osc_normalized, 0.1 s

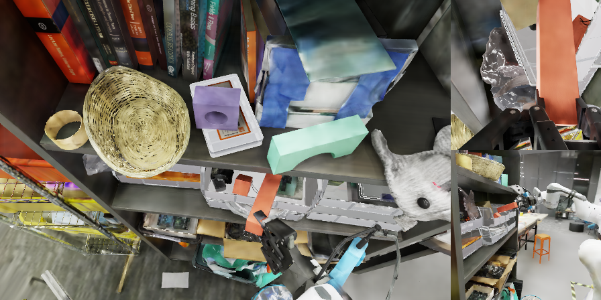R 594 -83 259, 32 90 -30, -29 -20 -93, 31. Camera 437 -122 858, 36 29 -89, 64 -77 0

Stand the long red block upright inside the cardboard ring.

[-0.070, -0.018, 0.038, -0.001, 0.005, -0.003, 1.00]
